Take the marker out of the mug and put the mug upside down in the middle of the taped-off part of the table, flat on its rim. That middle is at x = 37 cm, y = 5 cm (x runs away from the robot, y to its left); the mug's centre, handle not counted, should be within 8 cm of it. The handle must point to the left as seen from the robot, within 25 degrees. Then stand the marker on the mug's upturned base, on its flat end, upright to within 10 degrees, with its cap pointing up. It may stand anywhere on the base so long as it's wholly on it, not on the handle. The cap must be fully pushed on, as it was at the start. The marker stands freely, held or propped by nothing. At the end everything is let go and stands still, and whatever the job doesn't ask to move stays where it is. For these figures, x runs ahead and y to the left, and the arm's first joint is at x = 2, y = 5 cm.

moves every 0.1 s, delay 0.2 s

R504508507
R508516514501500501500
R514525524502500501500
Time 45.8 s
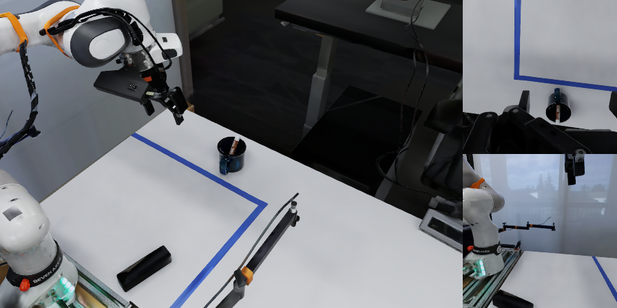C544 R463653437516598506415511552089e362591354

R518531532504500501500
R518531532504500501500
R518532532505500501495
R519531533505500500495
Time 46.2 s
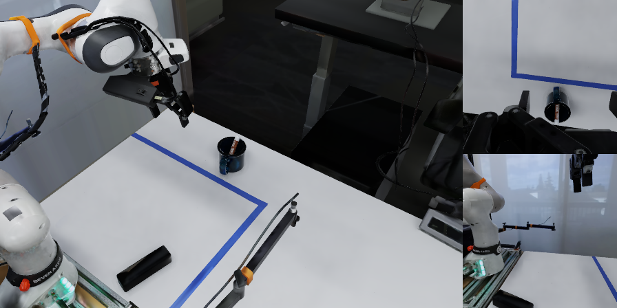C544 R466660442516599507415510552089e366589357

R519531533506500500500
R520532534506500499489
R520533535507500499489
R520532534507500499492
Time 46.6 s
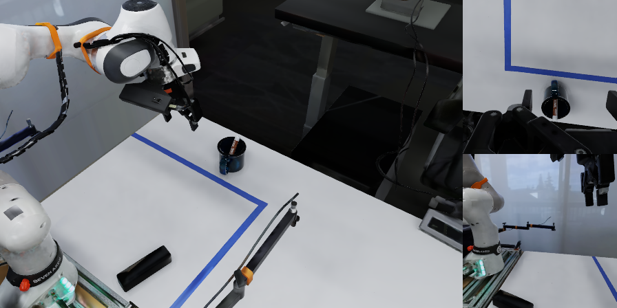C544 R471669451516598510415508551083e373586364

R520533534507500499491
R521533534507499499490
R521532533506498499493
R521532534506498499490
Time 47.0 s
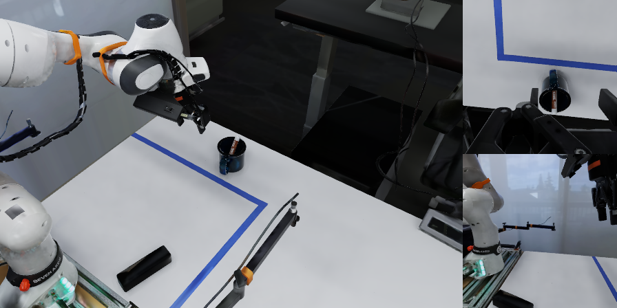C544 R476679460516597516415506552067e380584372

R522532534506498499490
R524530535506498499492
R526530536506498498490
R528530537506499498490
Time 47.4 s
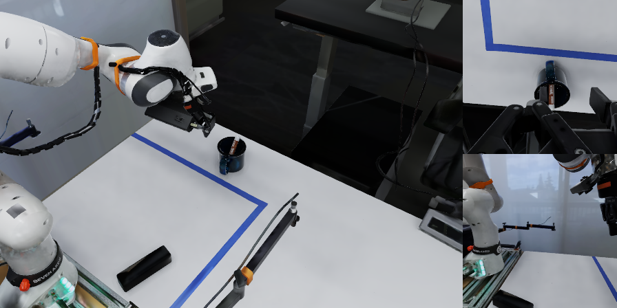C544 R480690469516596522415503552053e387584381

R528530536505499498490
R528531537505499497486
R528531537505498497490
R528531537505498497493
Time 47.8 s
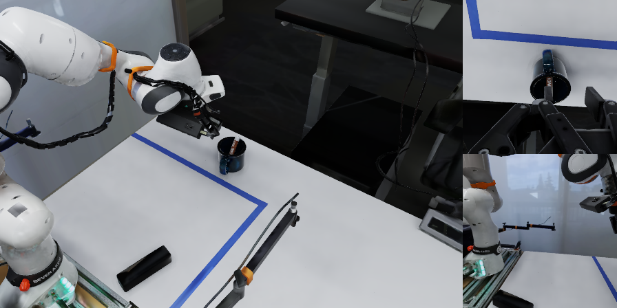C544 R485700478516595527415500552041e394586392

R528531537505498497500
R528531538504499496500
R527529536504499496500
R522520527503499497500
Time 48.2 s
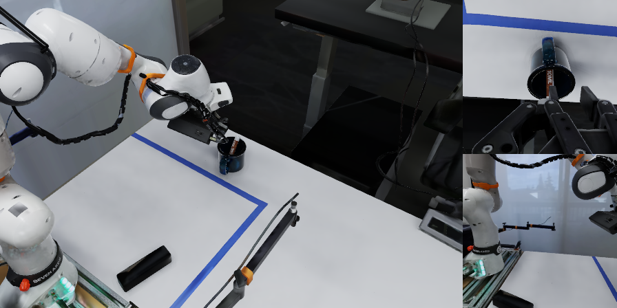C544 R490710487517593531414498551033e401590403

R521516523502499497500
R520512520502499497500
R519510519502499497500
R517510518502499498500
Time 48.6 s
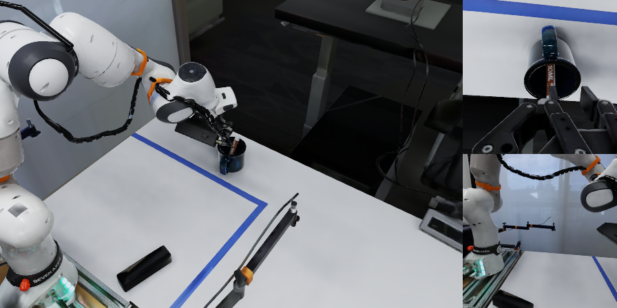C544 R494717494518593533414499551033e406595412

R515508515502499498500
R515507514502499498500
R514505513502499498500
R513504512
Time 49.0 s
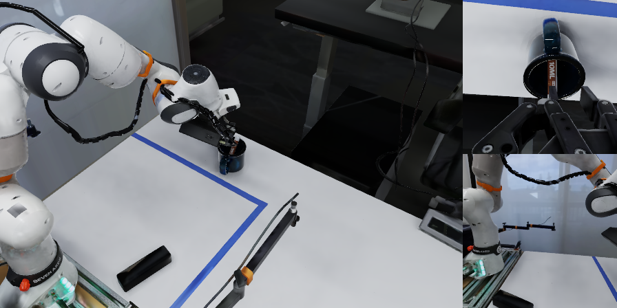C544 R496721498519592533414499551033e409598416

R513504512
R512504512
R511503510
R510501508
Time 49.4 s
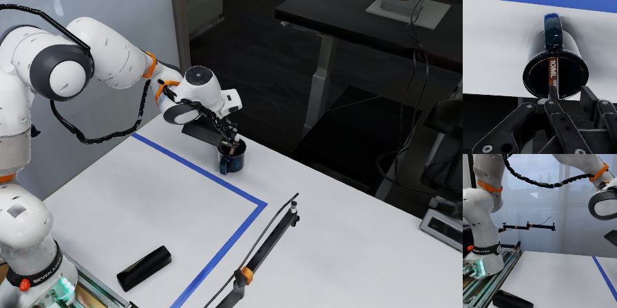C544 R497723500519592533414499550033e411600418

R509499507
R509498506
R508497505
R507498504
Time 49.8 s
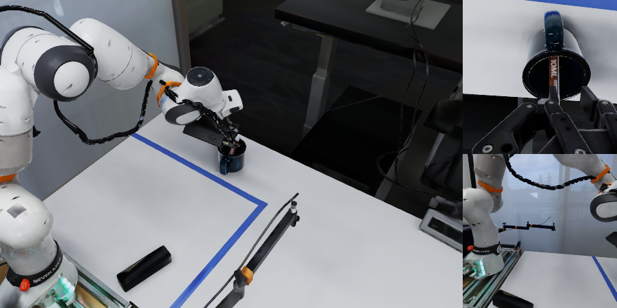C544 R498724501519592533414499550033e412601419

R505499502
R502500502
hold
hold
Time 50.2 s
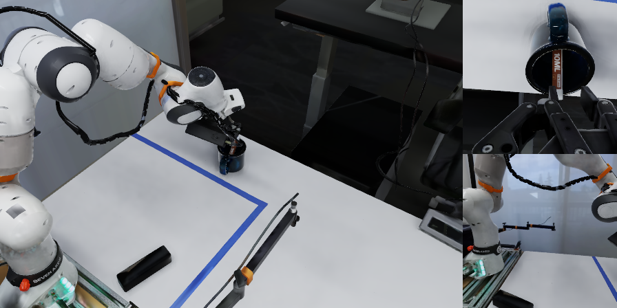C544 R500724502520592535413500550033e413602419

hold
hold
hold
R502509502
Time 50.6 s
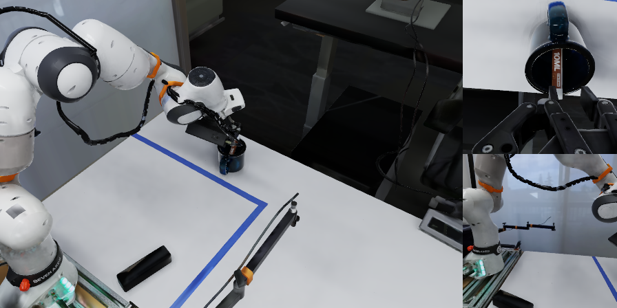C544 R500724502520592535413500550033e413602420

R505518505
R508530509
R510536512
R511534512
R510530512
R510523511
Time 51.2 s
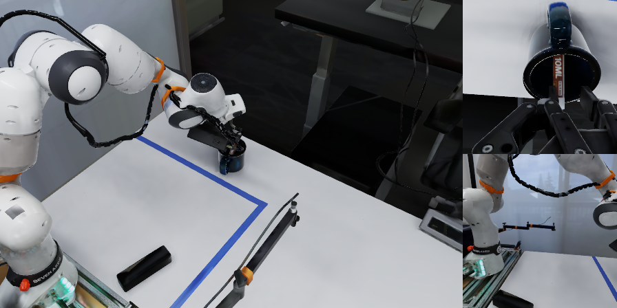C544 R501731504520592535413500550033e416606423

R508518510
R507514509
R506510507
R505509506
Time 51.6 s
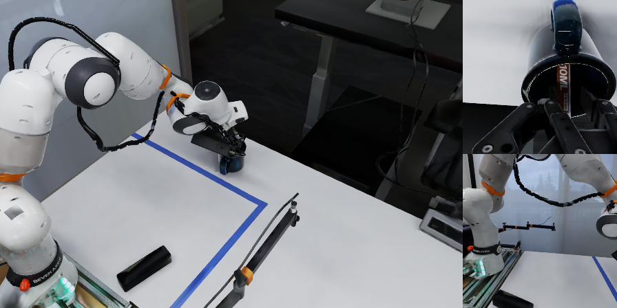C544 R503739506520592534413500550033e420612427

R504508505
R504508505
R503508505
R503507505
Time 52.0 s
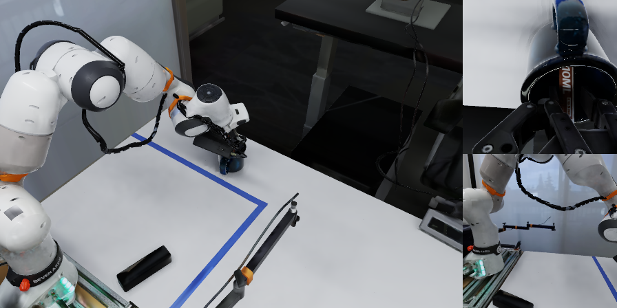C544 R504742508520592535413500550033e422614428

R502505504
R502503503
R502501502
R501500501
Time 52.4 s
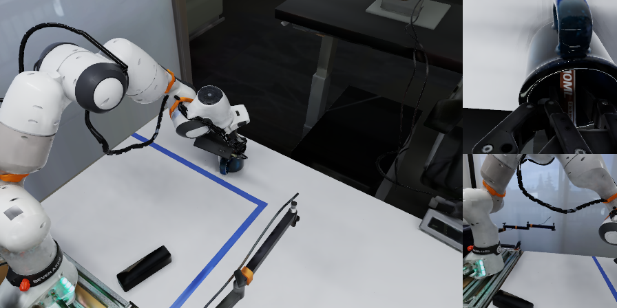C544 R504744509520592535413500550033e422616429

R501499501
hold
R501499501501500500468
R500500501500500500468
R500500500500500500471
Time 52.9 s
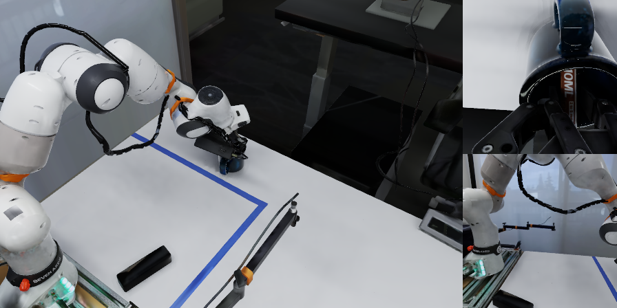C544 R505744509520592535413500550031e423616429

R500500500500500500481
R500500500500500500484
R500500500500500500484
R500500500500500500484
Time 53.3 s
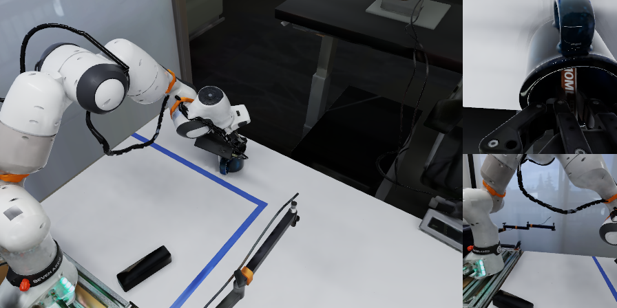C544 R505744509520591535413500550017e423616429

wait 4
R501488503
R503476505
R503456506
R501439504
R495428492496499503490
R490423481494498505490
R486447464489496507490
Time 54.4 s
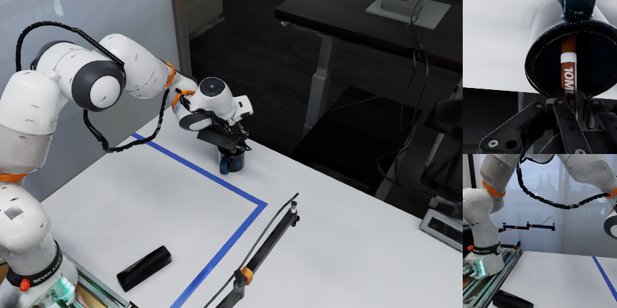C544 R508734512522590537413501549017e421613428

R483472450486494509490
R483494446485494509490
R482508443483494509490
R482514443481492509490
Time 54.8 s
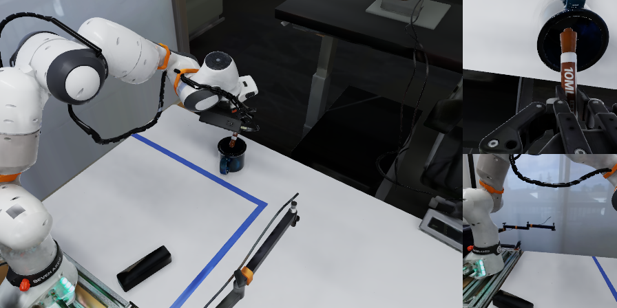C544 R508718506516594531410501544017e416605422

R483512450483492508490
R485510449483492507490
R486510447482491507490
R487509451484492507490
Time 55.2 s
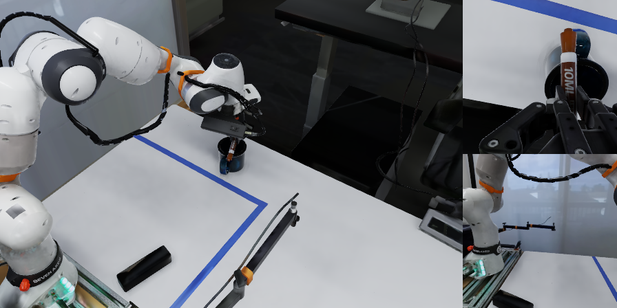C544 R506722493507598517407501537017e416604420

R488512451483492506490
R489517450481491506490
R490517454482492505490
R491523456482492505490
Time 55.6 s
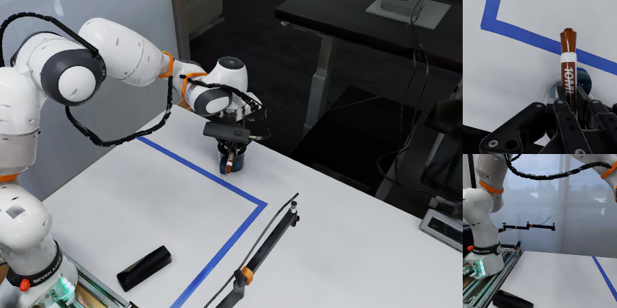C544 R503726482501600503404500528017e417604420

R492528458481492505490
R494525463482493504490
R496530469482493503490
R498533475482493502490
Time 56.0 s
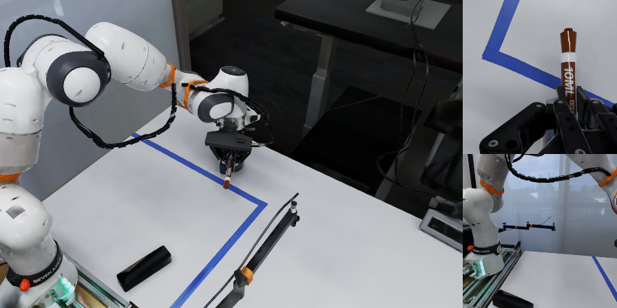C544 R501734471497599487402499519017e418607422

R499534478483493502490
R501533482486495501490
R503527485489497500490
R504520487491499499490
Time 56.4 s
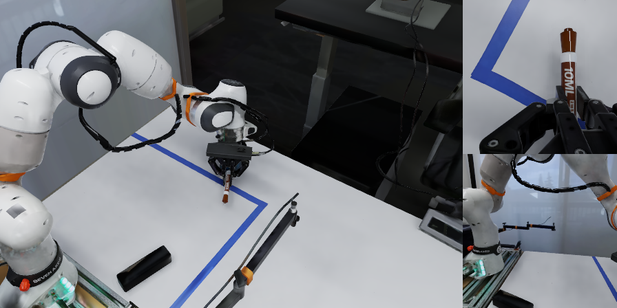C544 R499746465496597475401499511017e421613427

R506514488493500499490
R506508490494500498490
R506506491495500498490
R506504492496500498490
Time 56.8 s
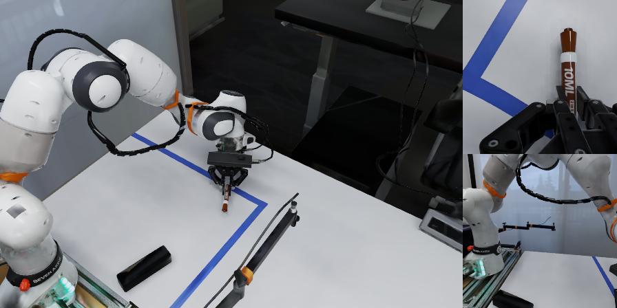C544 R499755463495595469400498509017e423618431

R506504493496501497490
R506504493497501497490
R506505493497501497490
R505504493497501497490
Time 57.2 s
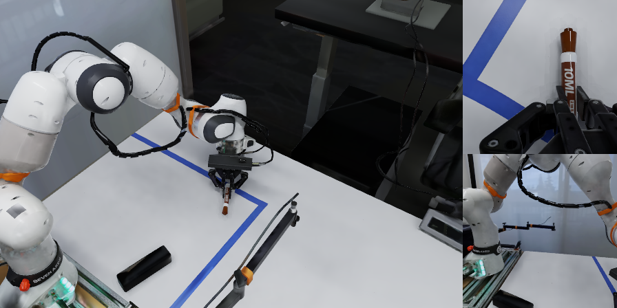C544 R499757463495595468400497509017e424620432

R505502494497501498490
R505501493497501498490
R505501493497501498517
R505501493497501498517
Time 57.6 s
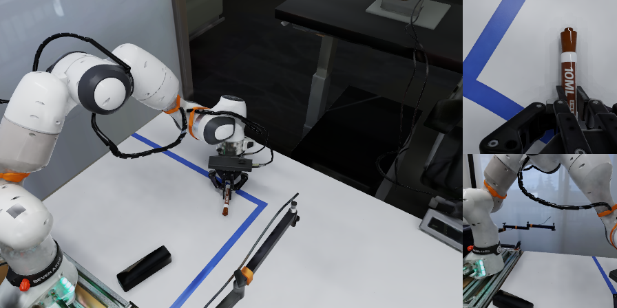C544 R499759463495595468400497509017e425621432

R505501493497501498517
R505500494497501497508
R505498495498501497500
R503497496498501498500
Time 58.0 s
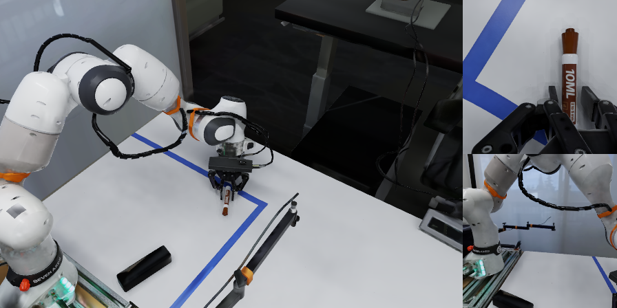C544 R499760462495594467400498508034e425622433

R501497498
R499498500
R498498500
R498499500
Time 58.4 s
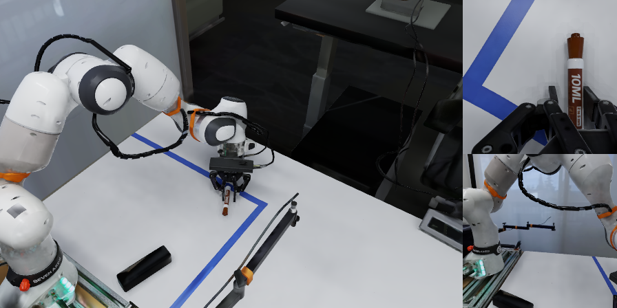C544 R500759461496594466400500509034e425622433

R499499499
R499499498
R499499498
R499499499
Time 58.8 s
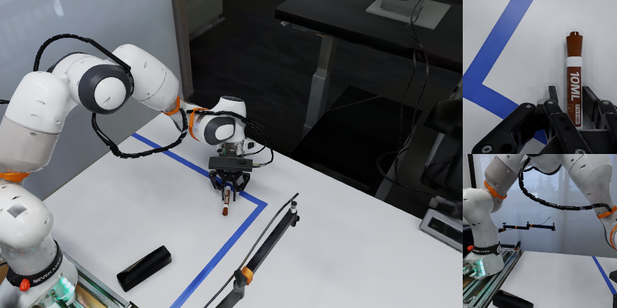C544 R500759461497594466400500509034e424622433

R498500499
R498500499
R498500499
R498500499
R498500499
R498500499
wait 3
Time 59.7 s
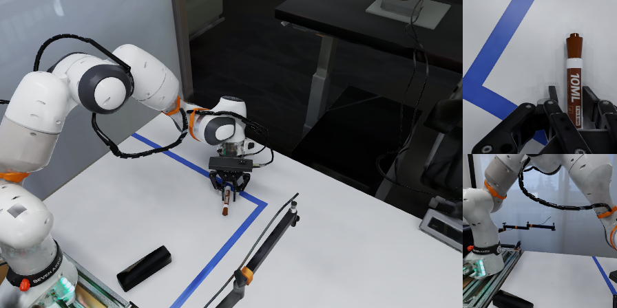C544 R500759461497594465400500509034e424621433

hold
R499488502
R500476505
R499461508506502499500
R499449512512504498500
R497448512518507498507
R493453509523509498507
R492460508527509497510
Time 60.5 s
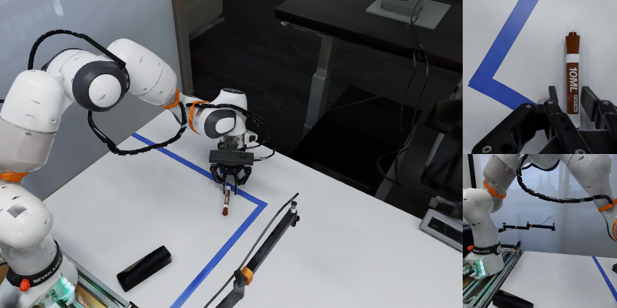C544 R501751464498595469401501511034e423617430

R491465508528508496505
R490469511528508494506
R489470515527508493500
R488474520527509492500
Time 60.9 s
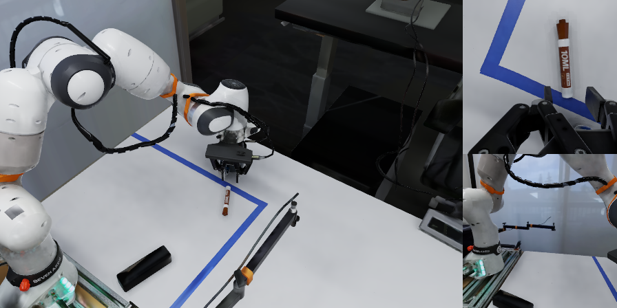C544 R502739467498600492402500521045e420607420

R488476523526509492500
R489482524525509491500
R491486523524509490500
R493491521521508490500
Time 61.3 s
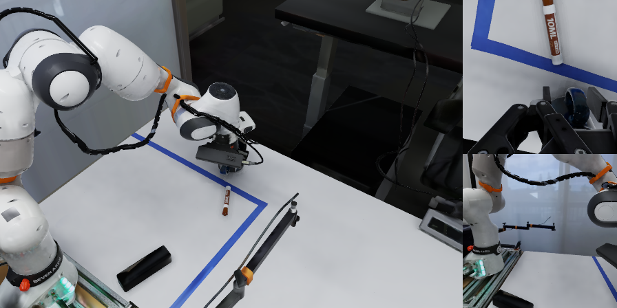C544 R499733475504598519405498530047e416600413

R495494516517507491500
R498495511513506492500
R501495506509505493500
R503497503506503494500
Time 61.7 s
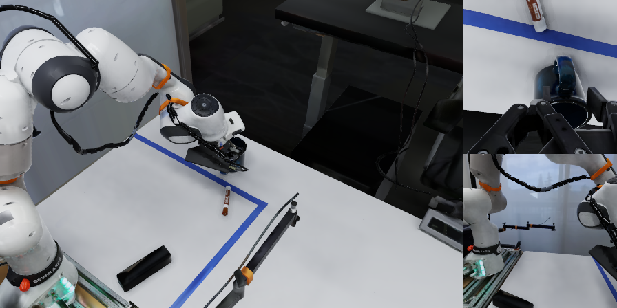C544 R496731484513591540407497537047e416599410

R504499502503502495500
R504501502502502495500
R504503502501503496500
R504504504501503496500
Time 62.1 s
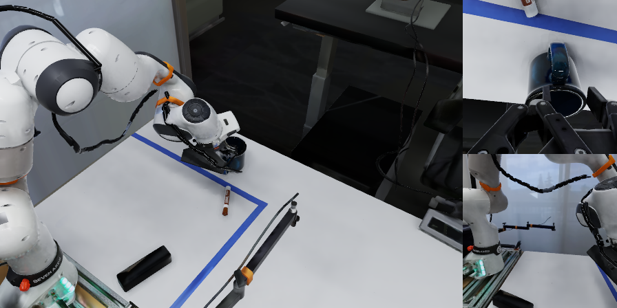C544 R494729488516587546408497539047e417598409

R506504503501502496500
R508503500500502496500
R510502498500502497500
R511501497500502497500
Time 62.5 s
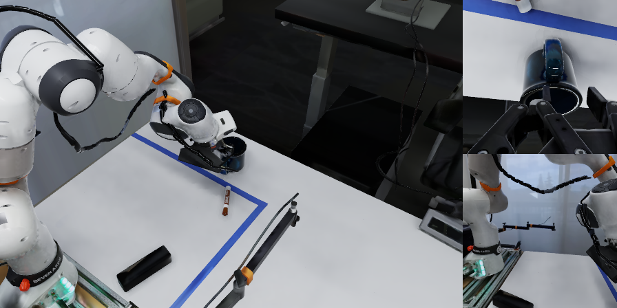C544 R493730490518586547408497540047e417599409

R511501497500502497500
R510501497500502497500
R508502498
R505502500
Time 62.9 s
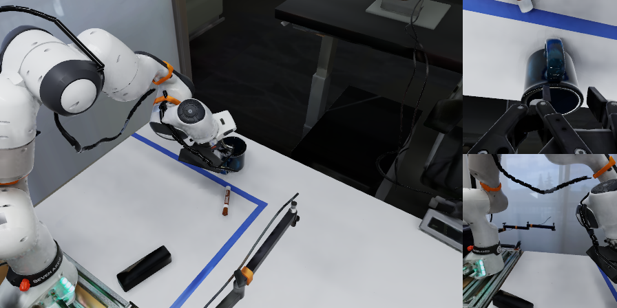C544 R493730489519586547408498540047e418599409

R503501501
hold
hold
hold
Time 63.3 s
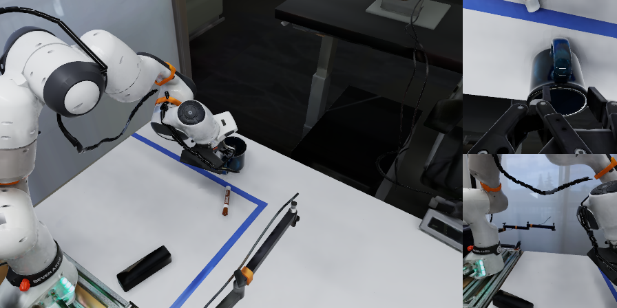C544 R495730489521586547409500541047e419600409

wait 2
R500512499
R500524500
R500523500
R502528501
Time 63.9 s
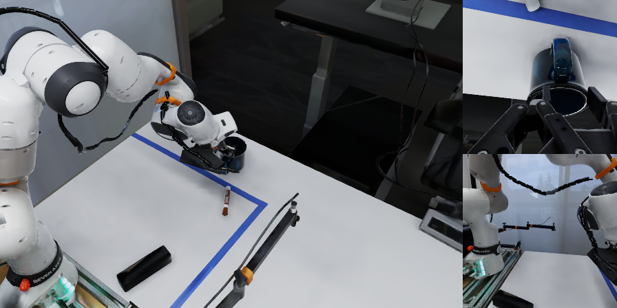C544 R495731489521586547409500541047e420600410

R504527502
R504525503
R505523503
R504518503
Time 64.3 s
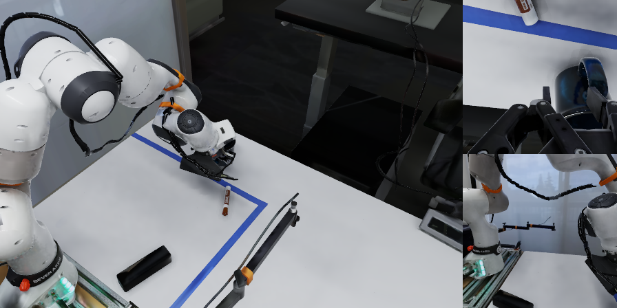C544 R494739489521586547409500541047e425604410

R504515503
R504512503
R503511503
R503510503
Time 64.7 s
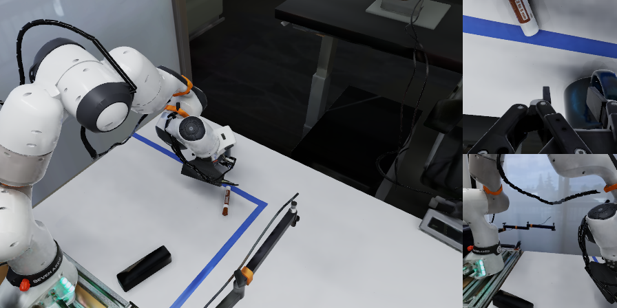C544 R495744489521586547409500541047e430609410

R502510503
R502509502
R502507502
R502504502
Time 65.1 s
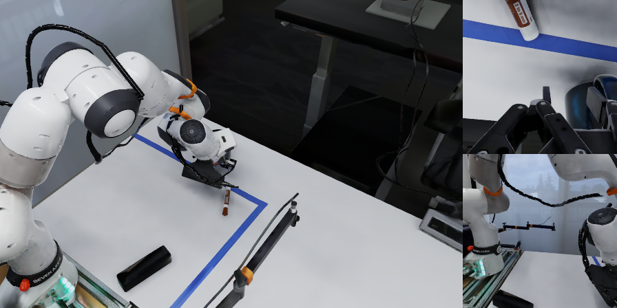C544 R495747489521586547409500541047e433611410

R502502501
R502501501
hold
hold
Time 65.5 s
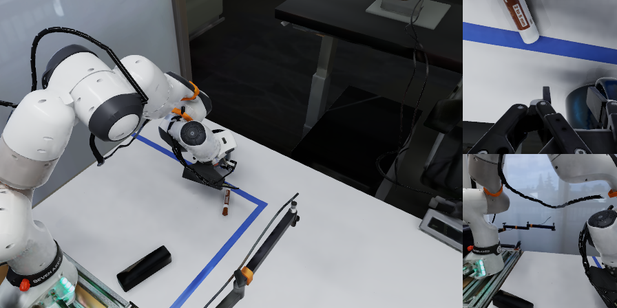C544 R495748490521586547409500541047e435613410

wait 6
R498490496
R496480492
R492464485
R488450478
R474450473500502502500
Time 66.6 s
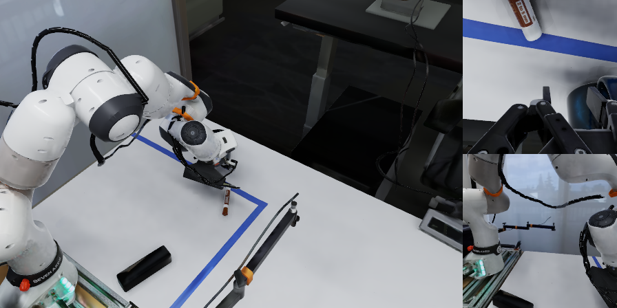C544 R497747490522586547409500541047e434612409

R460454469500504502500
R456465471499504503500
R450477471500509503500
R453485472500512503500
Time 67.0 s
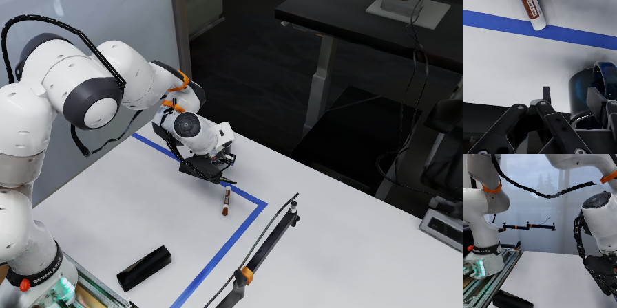C544 R494736485525585546410502544047e425603407

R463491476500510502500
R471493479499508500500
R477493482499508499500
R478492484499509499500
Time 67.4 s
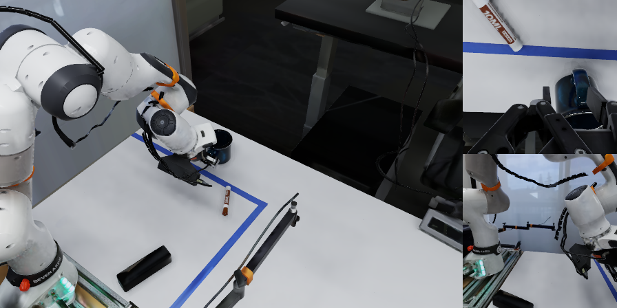C544 R482732479527586544416498554047e417597405

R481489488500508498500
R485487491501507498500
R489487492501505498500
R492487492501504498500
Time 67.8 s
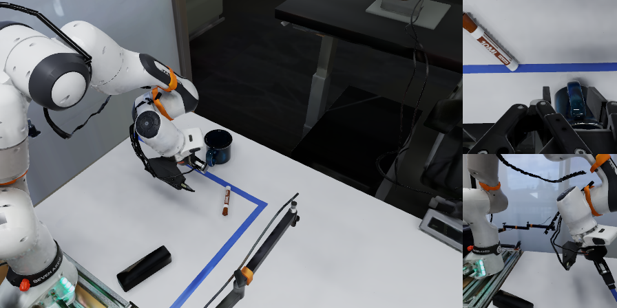C544 R475733475529587540421499561047e412596408

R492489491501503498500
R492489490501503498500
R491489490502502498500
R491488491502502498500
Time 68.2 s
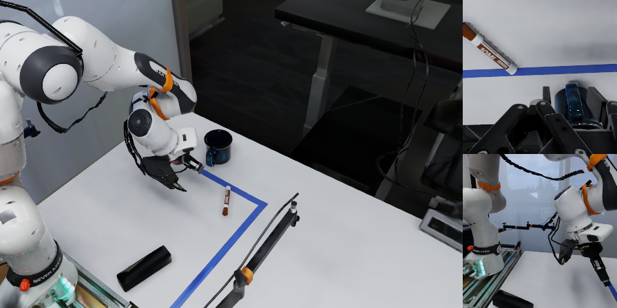C544 R473733474531587538423500564047e408595410

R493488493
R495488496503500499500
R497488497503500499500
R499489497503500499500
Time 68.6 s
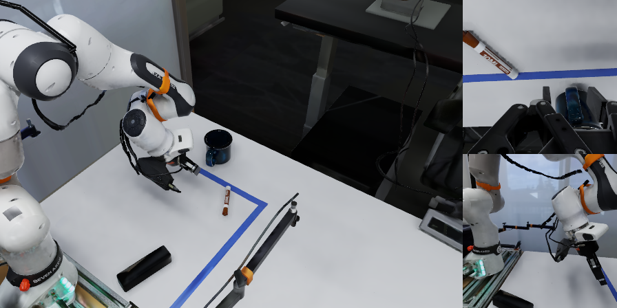C544 R471733472533587537424501565047e405594411

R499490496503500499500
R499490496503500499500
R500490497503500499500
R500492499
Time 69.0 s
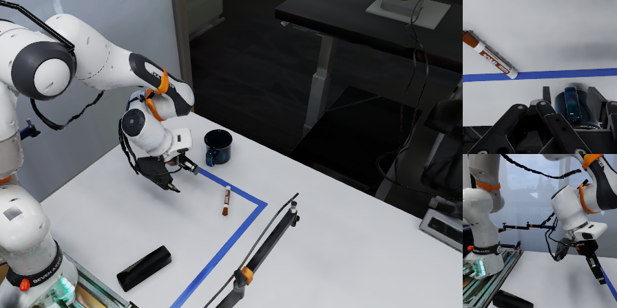C544 R470732472533587537424501565047e404594410

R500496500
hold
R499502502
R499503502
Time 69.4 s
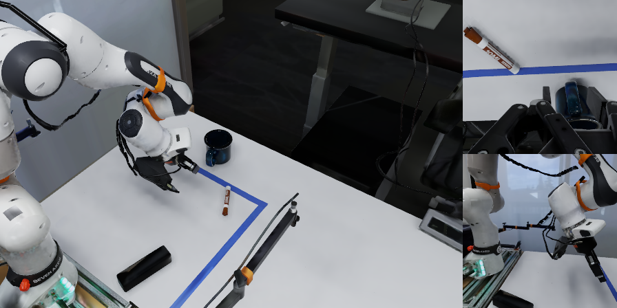C544 R470729471534586539424500565047e403592408

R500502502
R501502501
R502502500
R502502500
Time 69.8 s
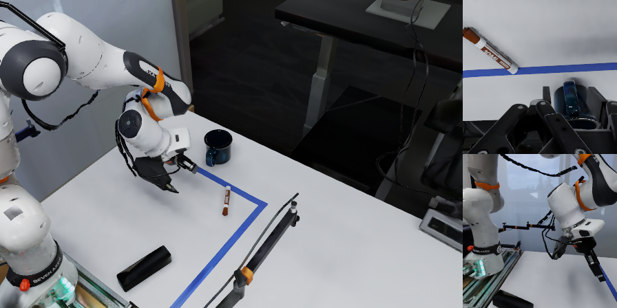C544 R470729471533585540424499565047e402592408

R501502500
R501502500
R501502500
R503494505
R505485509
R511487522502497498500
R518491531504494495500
